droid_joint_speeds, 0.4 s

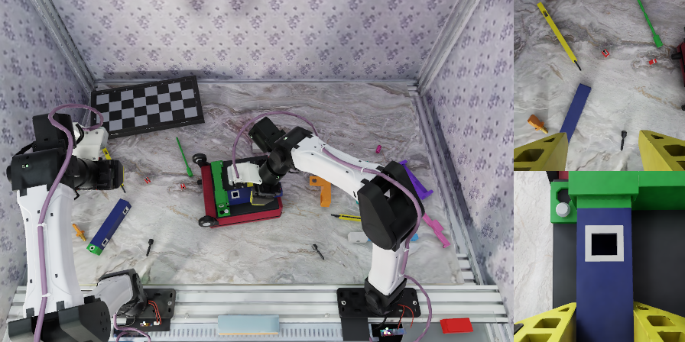R joints 41 107 83 -51 -24 -56, 261 8 101, -9 45 -89, 99 17 -1, 30. L joints 12 62 77 -77 6 11, 228 339 257, 47 1 -88, 1 -100 0, 45. Camera -170 -2 953, 50 0 -86, 0 -100 0

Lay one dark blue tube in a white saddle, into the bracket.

[0.06, 0.04, 0.07, 0.02, -0.01, 0.05, 0.81, 0.00, 0.00, 0.00, 0.00, 0.00, 0.00, 0.51]
